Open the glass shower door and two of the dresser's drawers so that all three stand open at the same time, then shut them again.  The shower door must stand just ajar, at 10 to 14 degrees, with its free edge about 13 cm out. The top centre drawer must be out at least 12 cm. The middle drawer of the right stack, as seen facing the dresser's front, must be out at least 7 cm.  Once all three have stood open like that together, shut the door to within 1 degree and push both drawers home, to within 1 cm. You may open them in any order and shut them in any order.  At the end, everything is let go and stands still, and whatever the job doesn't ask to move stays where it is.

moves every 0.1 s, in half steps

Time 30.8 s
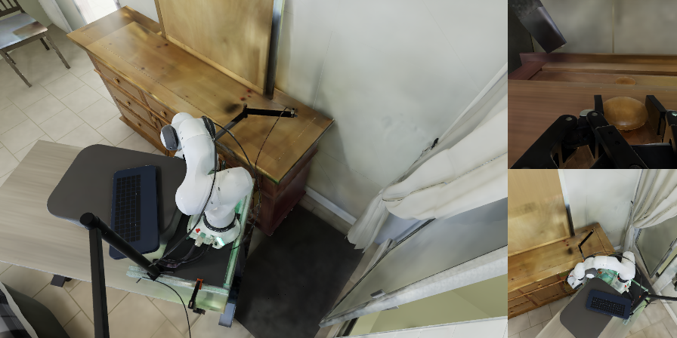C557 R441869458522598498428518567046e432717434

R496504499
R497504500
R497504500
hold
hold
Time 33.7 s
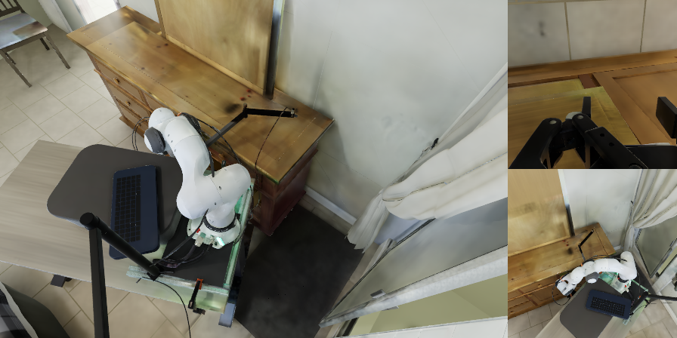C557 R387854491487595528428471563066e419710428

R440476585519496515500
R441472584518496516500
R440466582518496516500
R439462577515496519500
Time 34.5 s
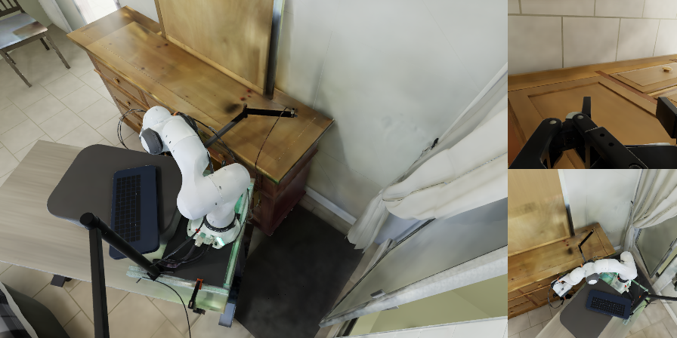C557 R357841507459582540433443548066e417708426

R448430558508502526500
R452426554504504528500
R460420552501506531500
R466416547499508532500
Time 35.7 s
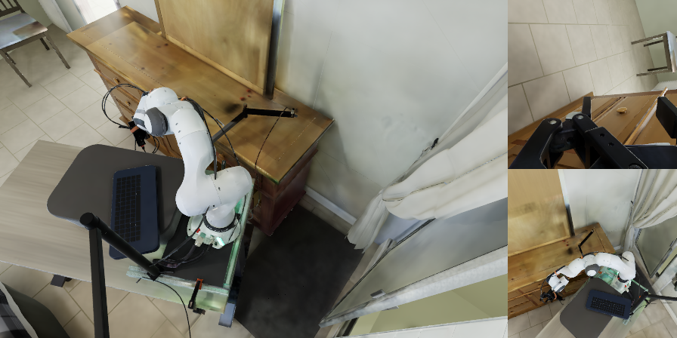C557 R326801517423550540476419553066e425691431

R536476510488504509500
R540492513490504503500
R543502516493504500500
R544506518494506498500
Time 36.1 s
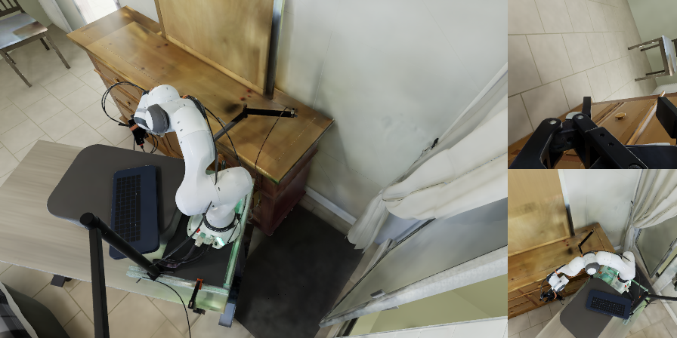C557 R326798516421548538478420555066e427689431

R544504521495506496500
R543504523495506496500
R539502522495506496500
R529502515498504496500
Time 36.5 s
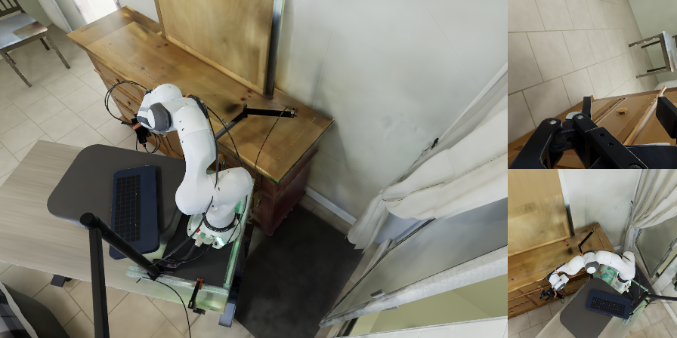C557 R329798518421548539479420557066e429689432

R515502504
R502502497
R495502494
R495502496
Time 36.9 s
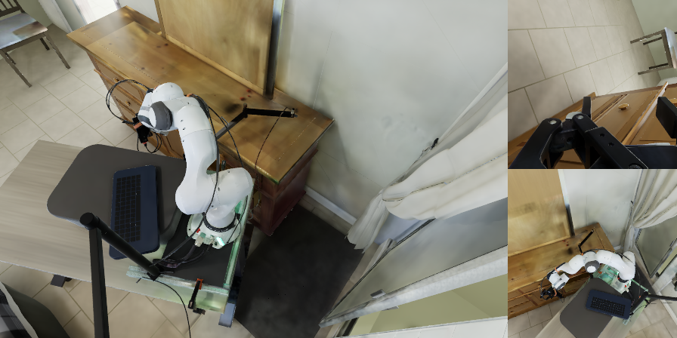C557 R332798518422549539479421558066e430688433

hold
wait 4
R500502503
R500502503
R499502504
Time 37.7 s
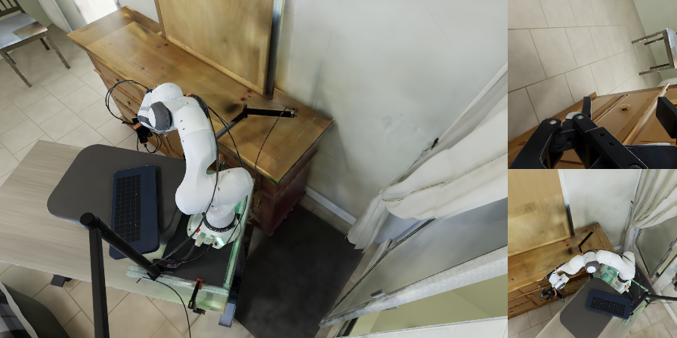C557 R331799518423550539478421558066e429688433

R499500504
R499498504
R499498504
R498498503
R498498503
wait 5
R500492497494502505500
R501482496487504510500
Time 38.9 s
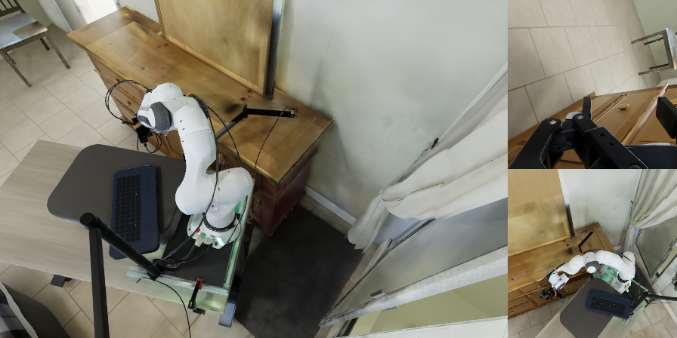C557 R331798518423550539478421558066e430688432

R501460488475508519500
R502438481465510529500
R505414471456508534500
R510400460450508540500
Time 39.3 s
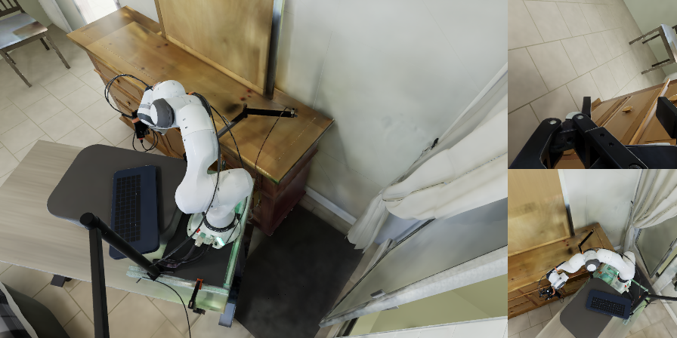C557 R330792518420546537491429569066e433684433

R515392451447504540500
R518388443445502539500
R521390436445498536500
R522390431445496533500
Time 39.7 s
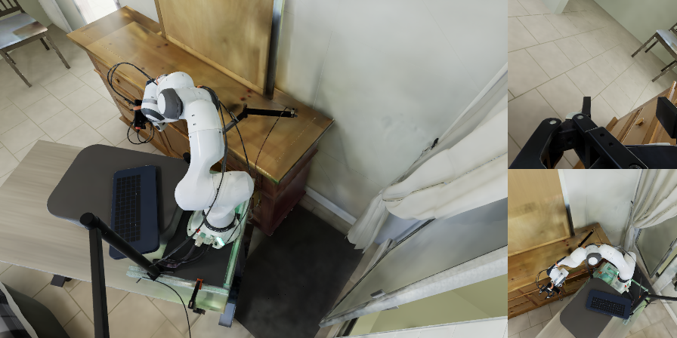C557 R331777515413539530505447584066e442675434

R525392428447492527500
R526394427448488526500
R530396425450484520500
R533398424451482515500
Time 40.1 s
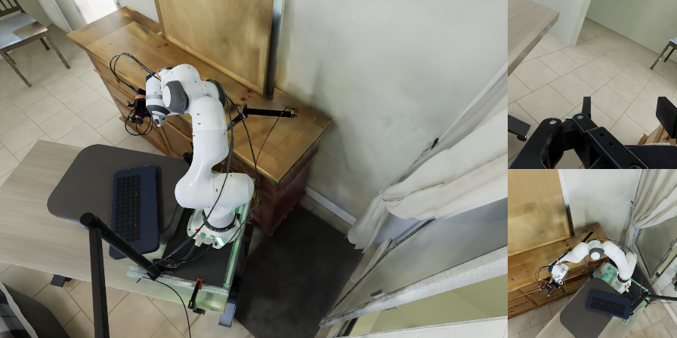C557 R334763510408534518507468594066e448666431

R537402425453480509500
R540404425455478503500
R543410424458476496500
R544416426460472490500e532428454
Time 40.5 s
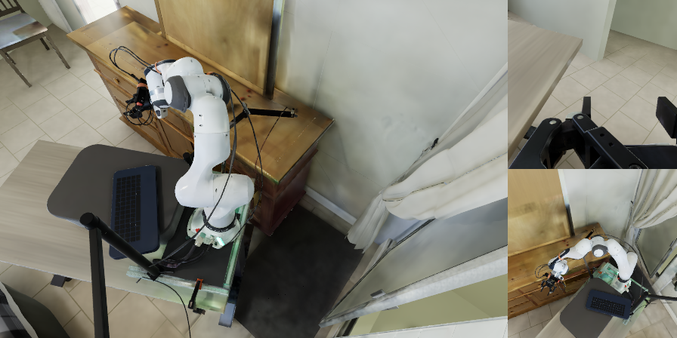C557 R337750503406533502498486599066e453657427

R550424428463470479500e525432451
R553432430465470473500
R557442435469470461500
R557450438475470453500
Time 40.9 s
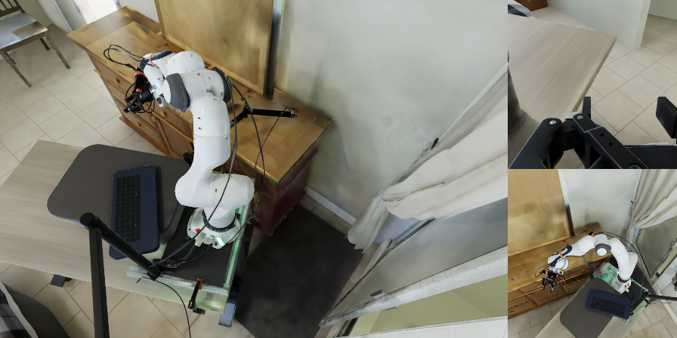C557 R343741496412544483482502598066e454650421

R553464450482472444500
R546474462489474439500
R538490476495478434500
R534504488501482430500
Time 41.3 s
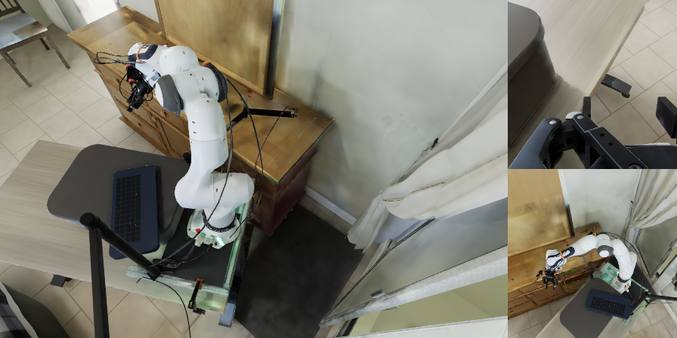C557 R349737492429564472472511595066e451645417

R529522505509486429500
R525536519513488427500
R518558539520490427500
R510576556526492427500
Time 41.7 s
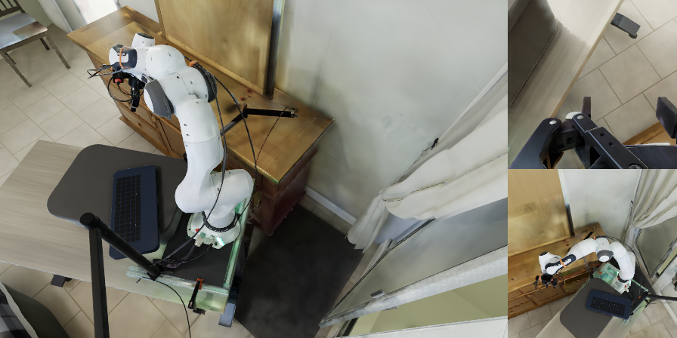C557 R353741494463590476469512594066e441647415

R497606580535494428500
R486630600542496432500
R479652617550496438500
R470666631554496446500
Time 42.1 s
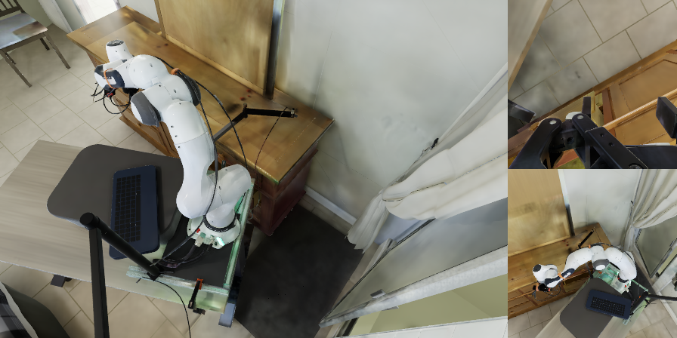C557 R352757506496600497468501595066e427659417

R467672639558494456500
R466674643561492463500
R472674642562488472500
R476674640561484479500e452712526
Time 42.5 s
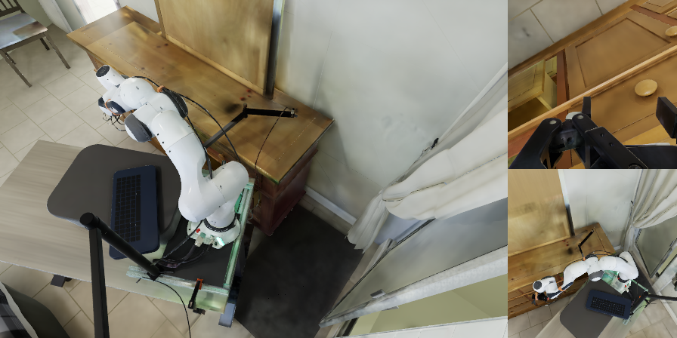C557 R349781523514595527461480590066e414680420

R486666630559480485500e476704525
R495656622554476491500
R506632605546476495500
R510612586541478496500
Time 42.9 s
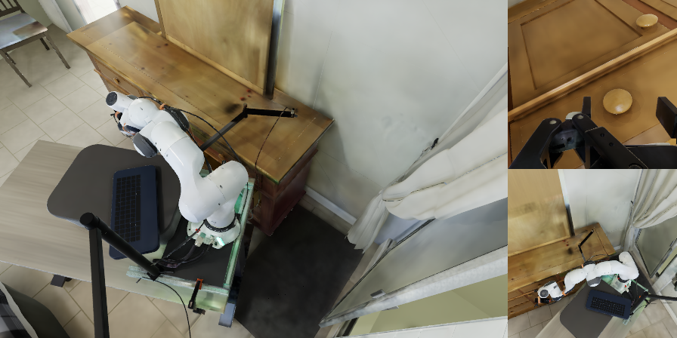C557 R348802539514584552449461576066e411703422

R508580562531482499500
R503558542523486500500
R501536526514492501500
R501520518509496502500
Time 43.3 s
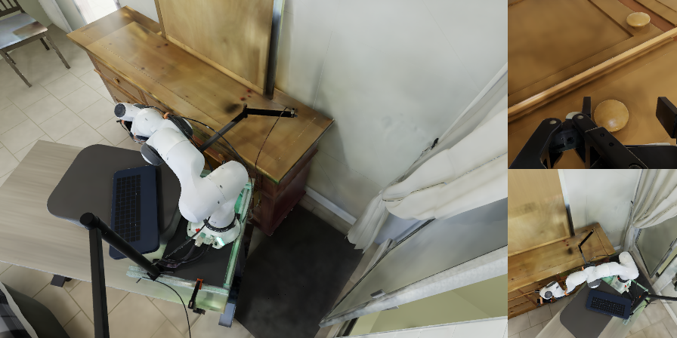C557 R349810544511578562443454568066e413714422

R503514512
R507514510
R510516507
R514520505
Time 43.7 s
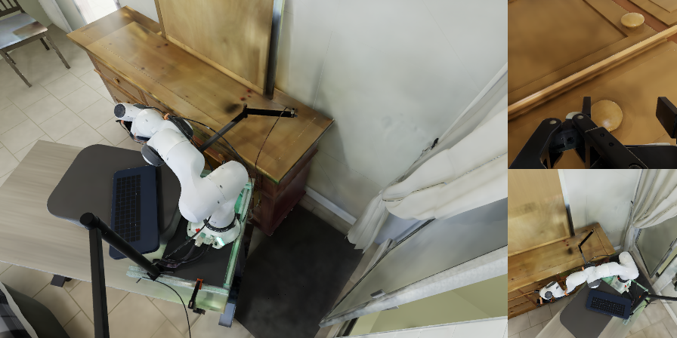C557 R348809545510577563442452567066e413716422

R514520505
R511514506
R506506505
hold
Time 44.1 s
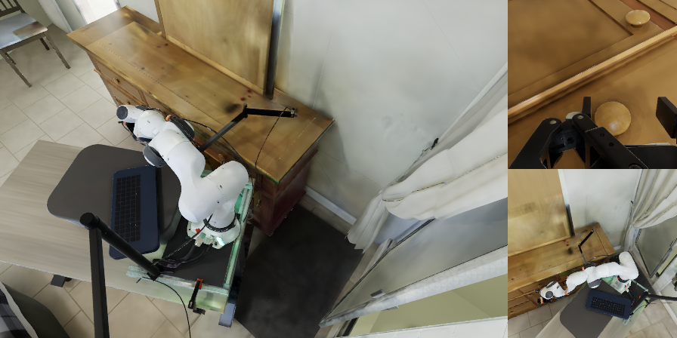C557 R350812546510577564443452567066e414718423

R497496500
R495496496
R496500495
R498502496
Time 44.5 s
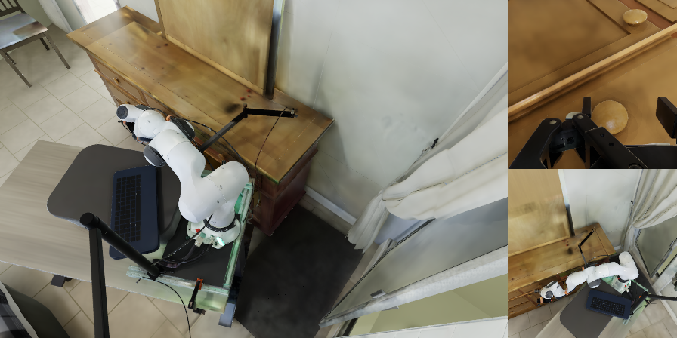C557 R349811546509576564443451566066e414718423

R499502494
R499502494
hold
hold
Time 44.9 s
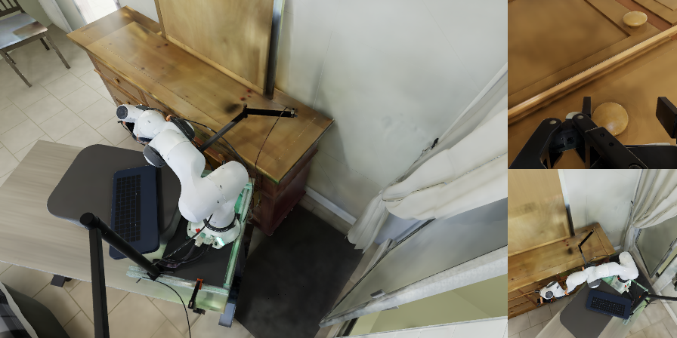C557 R349812546509576564443451566066e414718423

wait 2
R508506506502498497500
R513514513507496498500
R519524522511490498500
R524530531514486501500
R526530535516484502500
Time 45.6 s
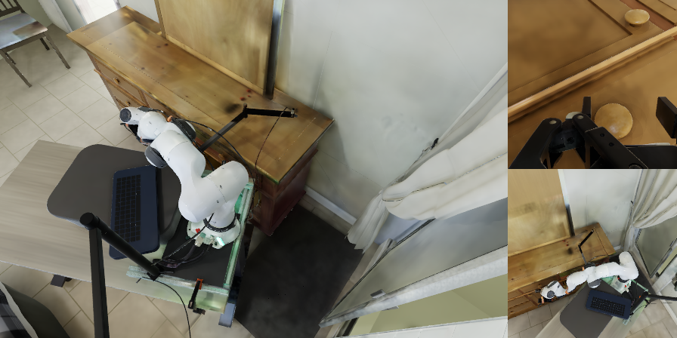C557 R351815548507574567440450562066e416720423

R528528536516484502500
R523516535516486502500
R517506533515488504500
R513496530514490505500
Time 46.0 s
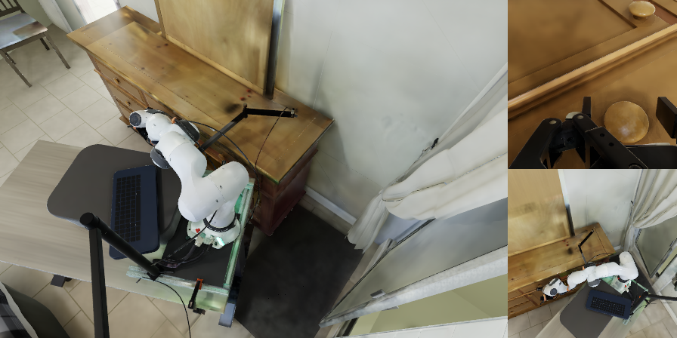C557 R356818552503571571437446556066e419723425

R511492528512492504500
R509490524510494503500
R507490520509494504500
R502492517508496503500
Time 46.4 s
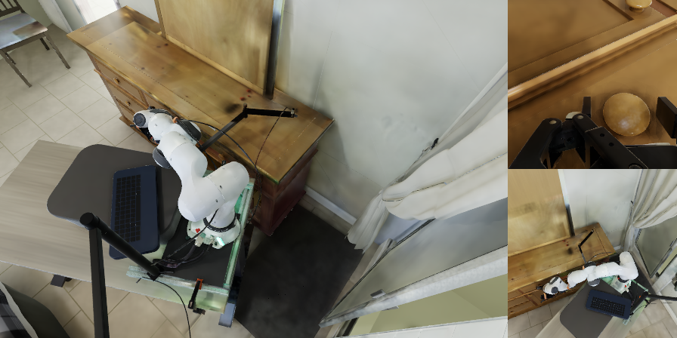C557 R358818554501568573436444553066e420724426

R499494512506496502500
R498496509506498502500
R495496506506496502500
R495496506506496502500
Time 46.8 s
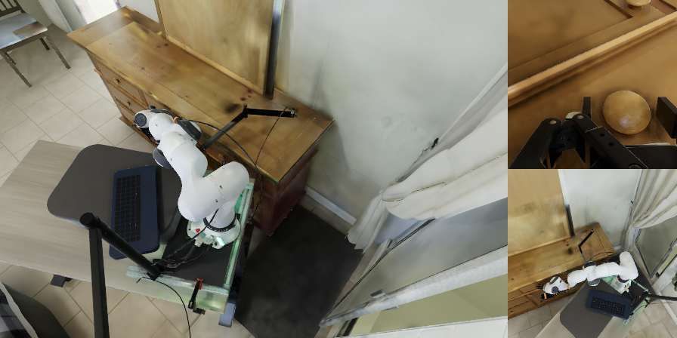C557 R359817555500568573436443552066e420724426

R495496506
R495496506
R495498504
R494498501
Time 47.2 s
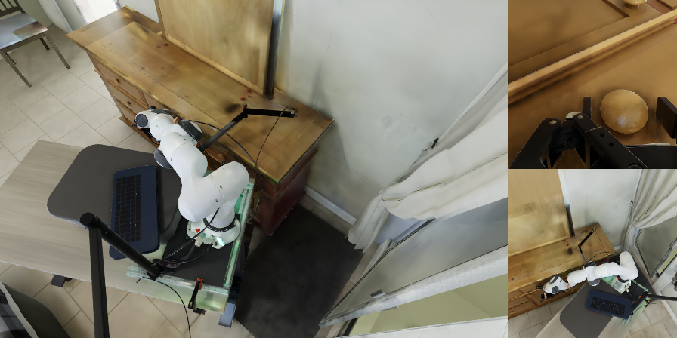C557 R358817556499566575436442550066e421725426

R496500499
hold
hold
hold
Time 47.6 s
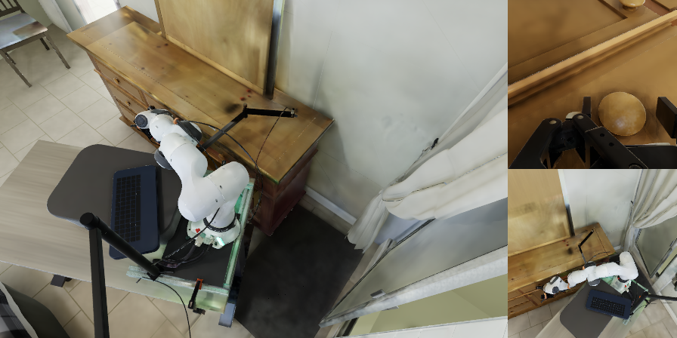C557 R358817555498566575436442550066e421726426

hold
hold
R503500500498502499460
R502500501498502499460
R503500500498502499460
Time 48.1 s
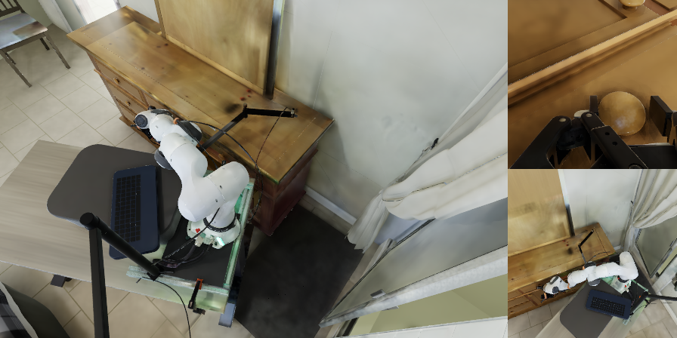C557 R358817555498566575436442550050e421726426

R503500500498502499460
R499494502499500502460
R499494502499500502460
R499494502499500502460
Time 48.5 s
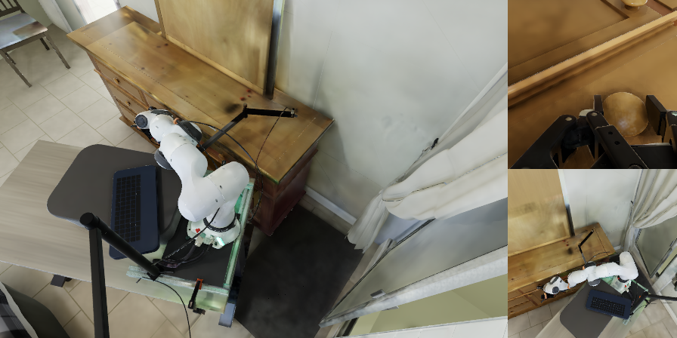C557 R358818555499566575436442550047e421725425

R499496502
R499496502
R499496502
R499494502
R495496496
R490496493
R482496481495498504490
R472496471494496505490
R456496452490492507490
R443496434487490510490
R427496417484488511490
R417496404483488512490
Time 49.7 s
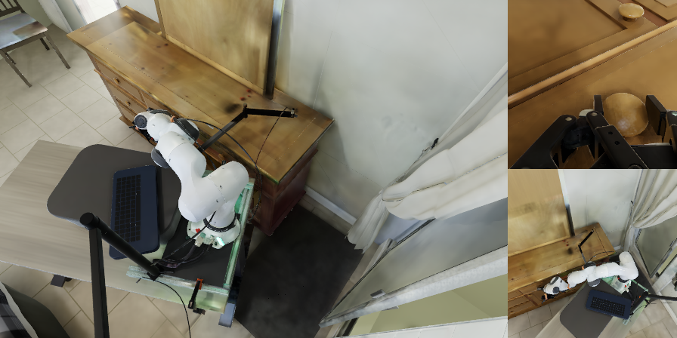C557 R355818552496568573436442550047e418721425

R410496396482486514490
R407496391481486515490
R405494390481486515490
R405494387481486515490
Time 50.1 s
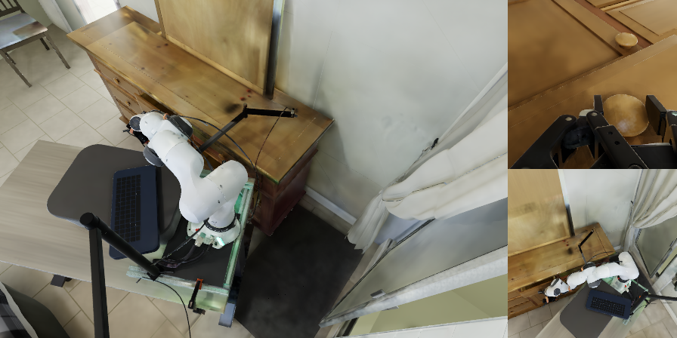C557 R347818542490572569435443550047e413715423

R409494392482486514490e474438485
R414494399483486515490e477444487
R424494412485488513490
R434494422487490513490
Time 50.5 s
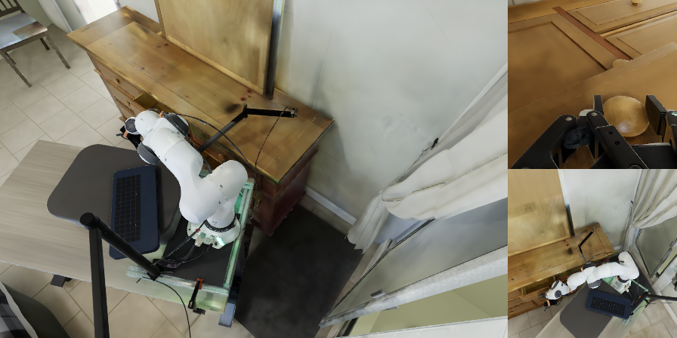C557 R340818534485574565435443551047e411710421

R444494435490492510490
R451494442491492508490
R459494451491494508490
R464494458494494508490
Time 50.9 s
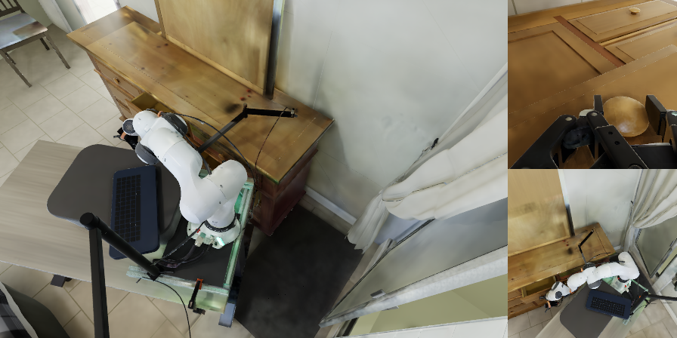C557 R337818530484575564435443551047e410709420

R468494463494494508490
R470494464494494508490
R470494464494494508540
R470494464494496508540
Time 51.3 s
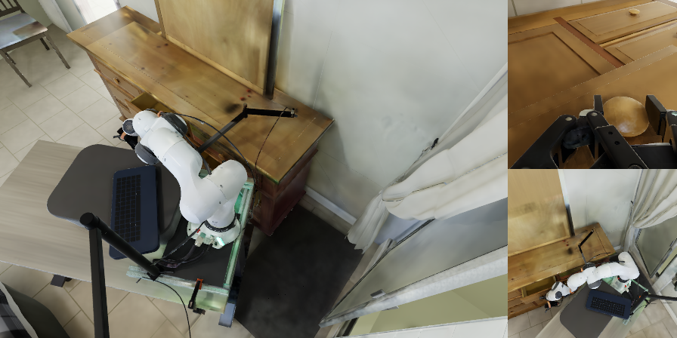C557 R336818530483575564436442550050e409709420

R471494465494496508540
R480496470495496504534
R495496481496498499525
R507496490497500498517
